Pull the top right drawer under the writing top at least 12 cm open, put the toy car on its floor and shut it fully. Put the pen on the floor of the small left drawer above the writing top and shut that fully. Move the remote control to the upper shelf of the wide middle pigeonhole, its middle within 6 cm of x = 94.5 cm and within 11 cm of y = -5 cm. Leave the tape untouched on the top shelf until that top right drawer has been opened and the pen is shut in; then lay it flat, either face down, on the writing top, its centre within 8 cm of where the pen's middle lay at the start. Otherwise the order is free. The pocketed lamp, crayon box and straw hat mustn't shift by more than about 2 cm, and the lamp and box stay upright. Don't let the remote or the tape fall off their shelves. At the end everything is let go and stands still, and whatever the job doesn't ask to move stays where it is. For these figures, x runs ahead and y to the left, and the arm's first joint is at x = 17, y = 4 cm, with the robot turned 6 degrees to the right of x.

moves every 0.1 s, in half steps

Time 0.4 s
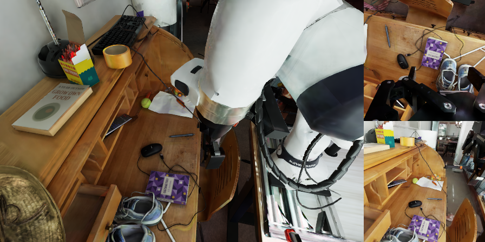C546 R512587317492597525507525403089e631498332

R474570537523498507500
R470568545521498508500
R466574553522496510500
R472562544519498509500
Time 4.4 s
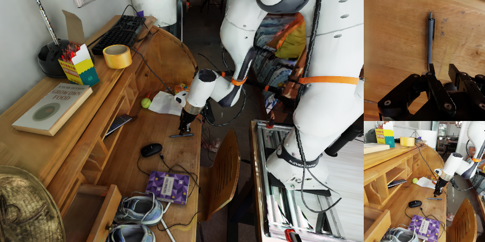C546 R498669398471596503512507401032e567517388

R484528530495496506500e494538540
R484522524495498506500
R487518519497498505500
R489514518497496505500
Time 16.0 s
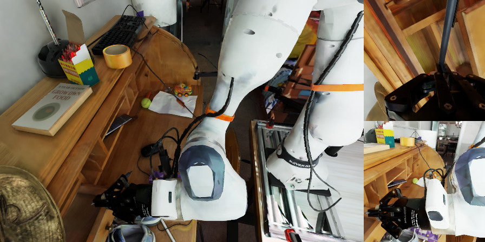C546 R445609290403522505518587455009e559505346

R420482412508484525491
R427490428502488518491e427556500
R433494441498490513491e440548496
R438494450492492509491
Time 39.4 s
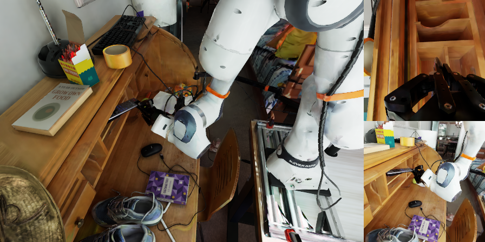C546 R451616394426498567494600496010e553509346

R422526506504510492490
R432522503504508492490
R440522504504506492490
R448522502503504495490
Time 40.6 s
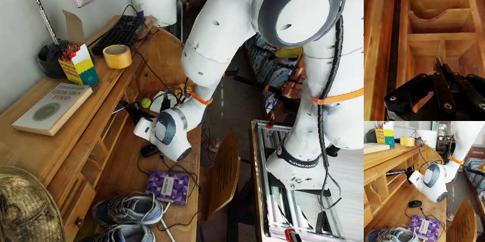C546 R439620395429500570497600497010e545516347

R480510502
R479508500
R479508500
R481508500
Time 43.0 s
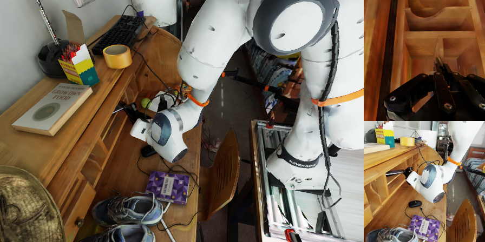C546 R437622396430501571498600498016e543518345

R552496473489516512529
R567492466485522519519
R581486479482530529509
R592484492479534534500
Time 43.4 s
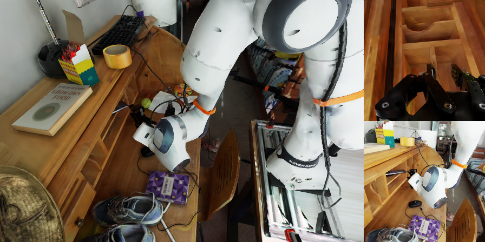C546 R447624392440504580493599490040e545516343

R594484512478536538500
R594484525477536541500
R591484536477538541500
R591486543477538541500
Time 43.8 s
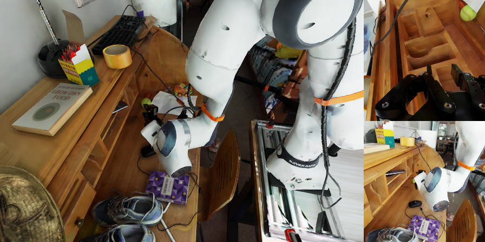C546 R461625395456507590475595480040e547514342

R589486550479538540500
R586486555479538540500
R561486542487528531500
R558488538487528531500
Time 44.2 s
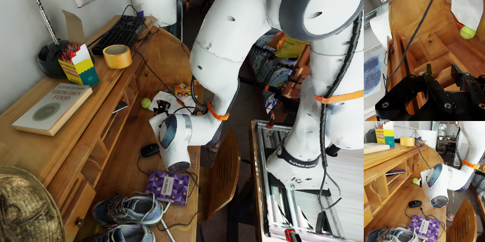C546 R473625403472512595458588477040e549512344

R560492538483530533500
R565496540480534536500
R568498542477536539500
R565500540475538539500
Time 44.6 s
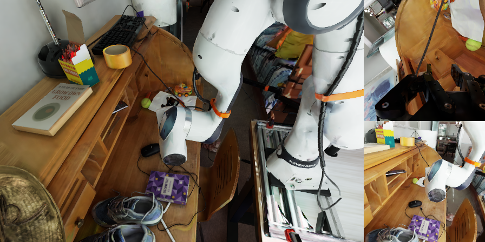C546 R483626408487519597442579477040e552510346

R562500537475538539500
R559500534477538539500
R556500531477540539500
R553502528477540539527
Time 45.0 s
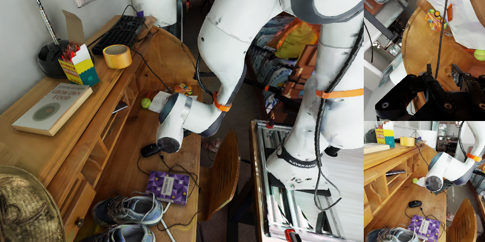C546 R492628413503531595426565481041e556507349

R550502526477540539527
R548502525478540538524
R548502525478540538514
R545504522480540538505
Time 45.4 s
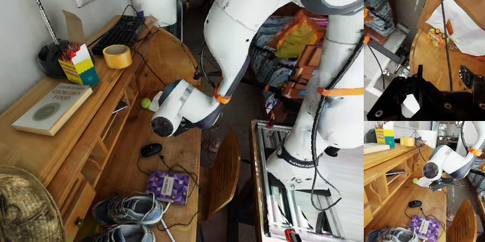C546 R498629416515544588414550490066e561504351

R544504520480540538500
R541506518480542538500
R541506517480542538500
R538506515480542536500
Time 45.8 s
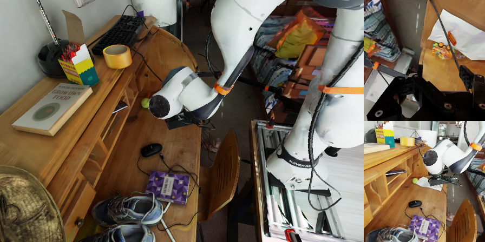C546 R504631418524558578406534503066e566502353

R540506515480542536500
R541508517480542536500
R543510518480544536500
R546514519482544535500
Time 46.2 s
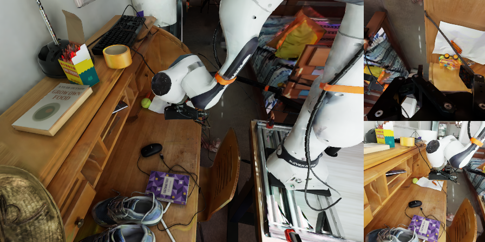C546 R508633420527572564404520519066e571500355

R548516519481544533500
R550522520481544533500
R553526521479544532500
R559530528479544532500
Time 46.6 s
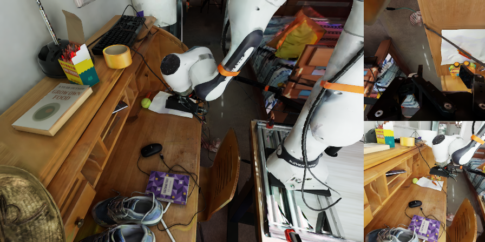C546 R514636422526583549407507536066e575499357

R562536531478544530500
R566544538479542527500
R569552541479538526500
R562548537483530518500
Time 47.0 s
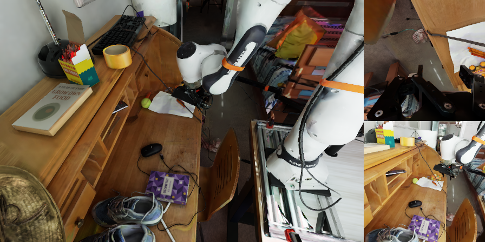C546 R522642428520592535416498554066e578498360

R558558538484528516500
R556568537485526513500
R557580541483526514500
R546568532487520511500
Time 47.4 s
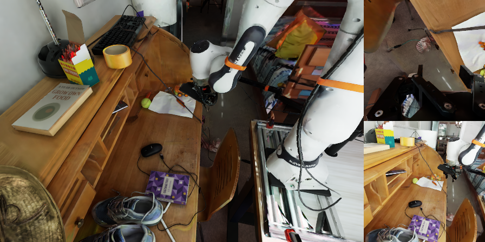C546 R530649433515596525424495565066e578500366

R544574532488520510500
R544580532489522512500
R546586532490524514500
R542576527490520509500
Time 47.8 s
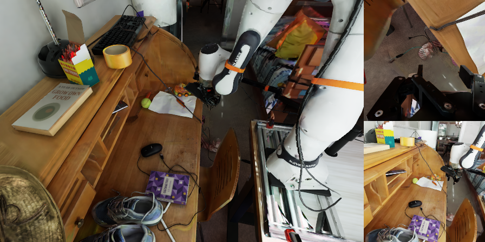C546 R535657438509598520432492572066e576504373

R538574522492518507500
R529568518492518507500
R522562516494516506500
R519558515494514506500
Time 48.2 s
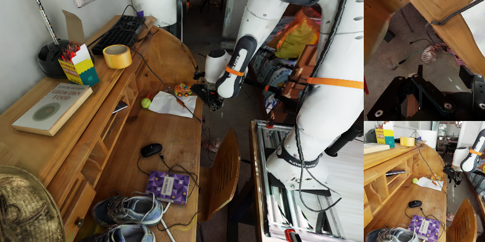C546 R540665441506598517438490578066e574507380

R515552514495510504500
R512546511495508504500
R509542510494508502500
R507540508494508502500
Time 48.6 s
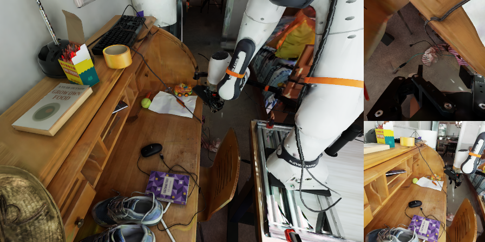C546 R542668442503599516442489581066e574510384

R506540506494508502500
R508540506494508502500
R508536504496506501500
R505532503
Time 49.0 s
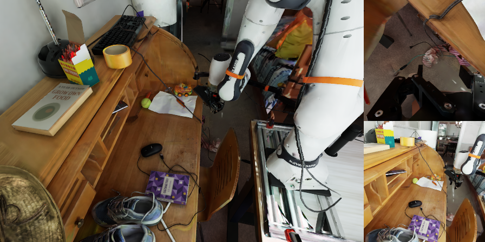C546 R542671443502599515444488582066e574512386

R503526501
R503524501
R503522503
R504522501495502497500
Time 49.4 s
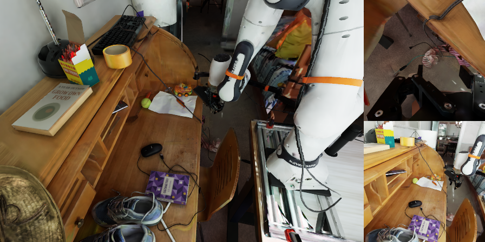C546 R542672443501599515444488582066e573512387

R504520501
R504514501
R502508499
hold
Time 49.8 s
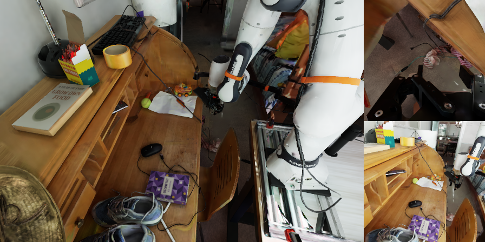C546 R543674443501599514445489583066e573514389

R501498497
R503496497
R504494499
R504494499
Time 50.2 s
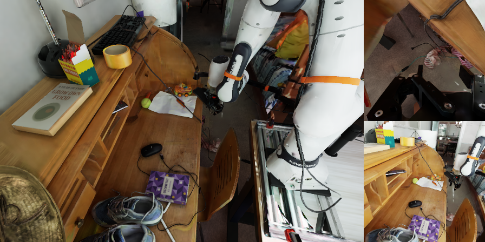C546 R543675443502599513445490583066e573514389

R504494499
R502494499
R501494497
R501494497
R501494497
R501494497
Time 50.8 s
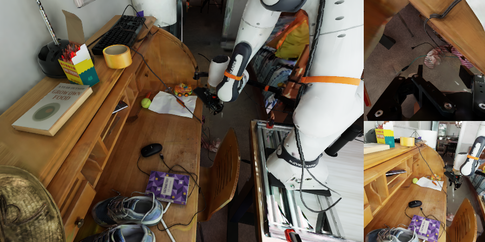C546 R543674443502599513445490583066e573514389

R501496497
R501498496
R503500495
R503500495
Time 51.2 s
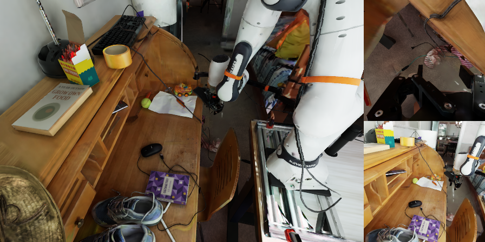C546 R543674443503599513445491583066e574514389

hold
hold
hold
hold
R499524503499510509500
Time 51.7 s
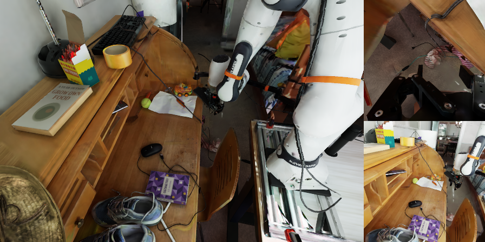C546 R543674443503599513445491583066e574514389

R501548504498522520500
R499572509496530528500
R496592514496536533500
R490604522496538535500
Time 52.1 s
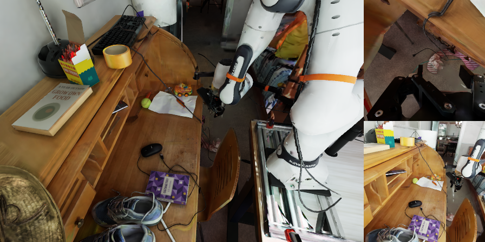C546 R545680443494599511457487590066e577519396

R480610529499540536500
R470612539499542536500
R464616545498544534500
R460616552500544534500
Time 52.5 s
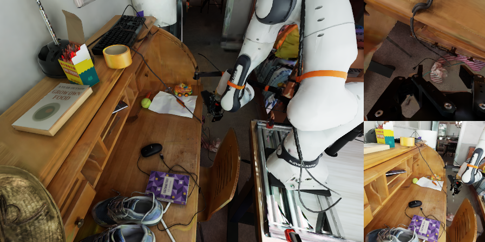C546 R544692447481597512477484596066e582532408

R457614557501544531500
R462596547501536525500
R461594550501536523500
R459592555503536522500
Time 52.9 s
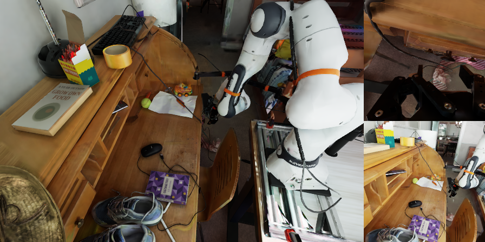C546 R540704453474595516494482598066e584546416

R459586557502534520500
R469570541503526516500e511594528
R477552526502518512500e510570520
R485534513503510510460
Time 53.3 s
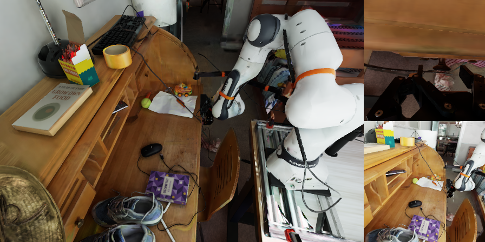C546 R537711459471594518507483598065e585555419

R490524507504504507460
R495520506504504505460
R495520504504502505460
R496520501503502503460
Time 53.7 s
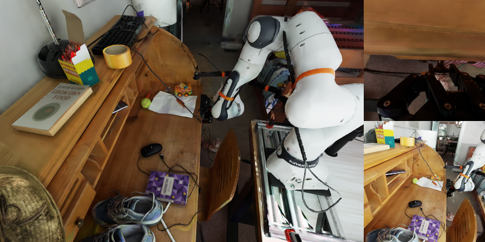C546 R536711460469593520508482598034e586557420

R496518499503500501466
R496518499501500502466
R496518499501500502466
R496518499
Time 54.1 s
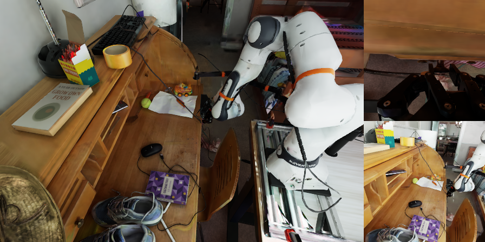C546 R536711460469593520508481598034e586557420

R496518499
R496518499
R496518499
R522518497501504496490
R546518494500508492490
R577518491500512487490
R607518487500516481490
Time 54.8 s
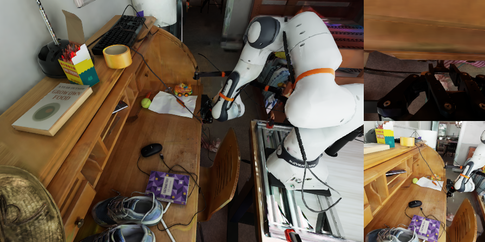C546 R538711459469593522510480598034e586557420

R609518487498516482490
R626518486497518478490
R636518485495520477490
R624518486495518477490
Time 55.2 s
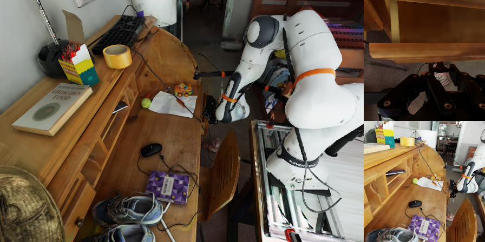C546 R549711458476594524514479597034e585555419

R611516486495516478490
R597516488494514481490
R577516491495512485518
R560516492494510487518
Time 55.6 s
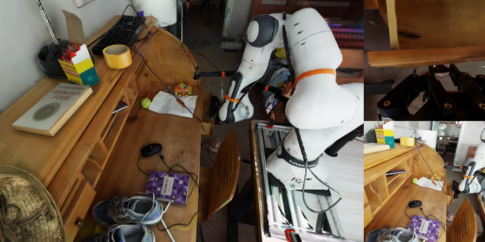C546 R557712458481595525517478596037e585554419

R550516493495510489518
R536512493495506491511
R517504495496504495500
R508500498
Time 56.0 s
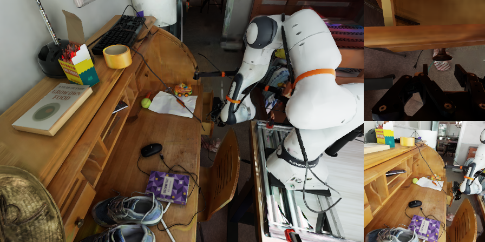C546 R562714457485596524518478596051e585555419

R506498498
R504498499
R502496499
R501494502
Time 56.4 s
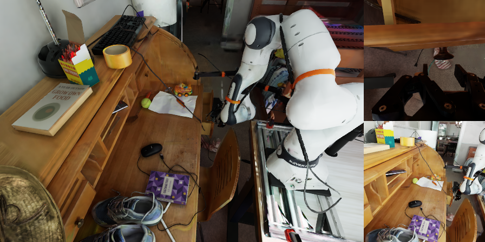C546 R562714456486596524519479596051e583555418

R501494502
R501494502
R497460499499498498500
R494430495500498494500
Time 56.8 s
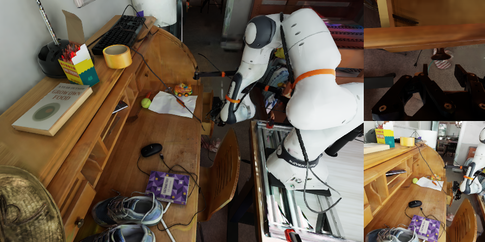C546 R562712457486596524519479596051e583552417

R493400490500496492500
R491382484499496490500e475376441
R491374478496496489500
R494372475496494489500
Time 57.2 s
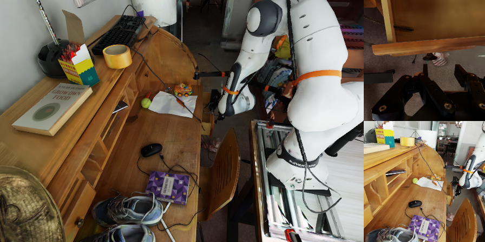C546 R560698458490597524518478596051e579539411

R503406476497494490500
R510442478500494494500
R513474481499494496500
R514496485499494496500
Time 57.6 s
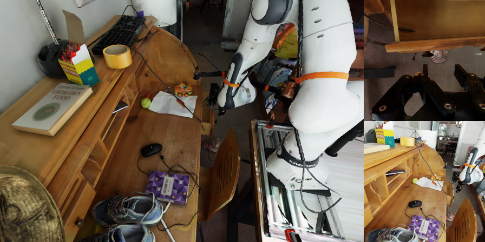C546 R559688456493597523517479596051e577528404

R512504490
R508502493
R505502496
hold
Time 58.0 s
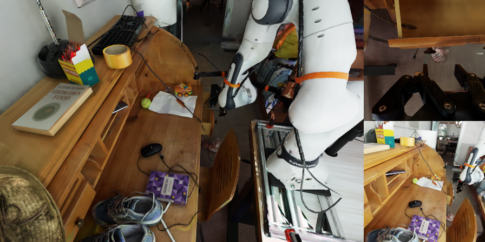C546 R560688455493597522515479597051e577528404

hold
hold
hold
hold
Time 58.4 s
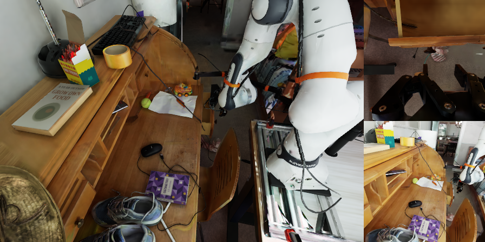C546 R560689455494597522514479597051e577528404

R468500504
R439500505503500503500
R411502509
R423504509
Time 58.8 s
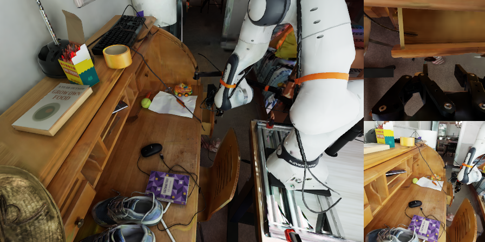C546 R553688455493597524512477597051e573528403

R419508511503502503500
R418512513
R411516515501504502500
R431518515
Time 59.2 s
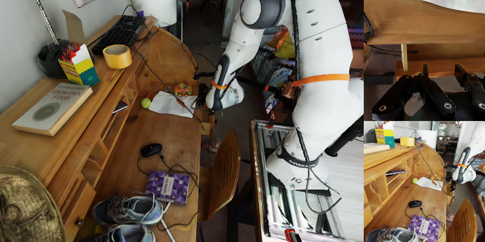C546 R541687456491596525511476596051e567529400

R462548512
R493578511
R516588512
R521586514501506502500
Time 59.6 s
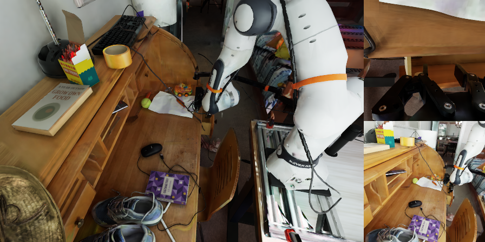C546 R539693455492597523511477597051e563534400

R534562515503506497500
R548538512501504491500
R566520509501502483500
R579510505499502477500
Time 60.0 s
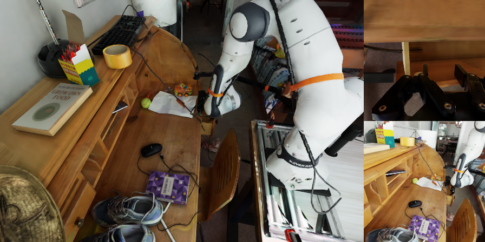C546 R546698455497597524511477597051e561538402

R571510501498502480500
R587508496497502476500
R598508492496502474500
R584506495495502478500
